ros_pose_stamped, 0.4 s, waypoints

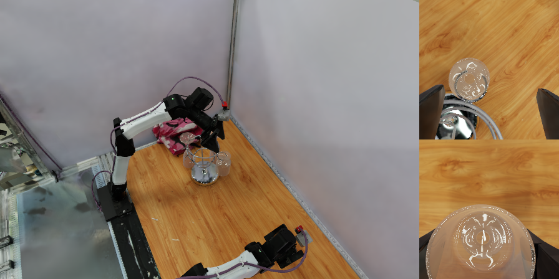R 501 -267 135, 77 9 -63, 0 -99 -14, 67. L 454 150 338, 54 -63 -55, -67 -72 17, 81. Camera 88 -442 1174, 31 57 -76, 88 -47 0
right_pose: {position: {x: 0.5012, y: -0.2667, z: 0.1349}, orientation: {x: -0.903, y: 0.031, z: -0.423, w: 0.065}}
right_gripper: {position: 0.0674}
left_pose: {position: {x: 0.4538, y: 0.1503, z: 0.3385}, orientation: {x: 0.834, y: -0.284, z: 0.408, w: 0.240}}
left_gripper: {position: 0.0810}

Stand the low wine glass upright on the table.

right_pose: {position: {x: 0.5073, y: -0.2862, z: 0.0915}, orientation: {x: -0.910, y: -0.019, z: -0.413, w: 0.010}}
right_gripper: {position: 0.0269}
left_pose: {position: {x: 0.4489, y: 0.1812, z: 0.2921}, orientation: {x: 0.829, y: -0.411, z: 0.337, w: 0.173}}
left_gripper: {position: 0.0812}
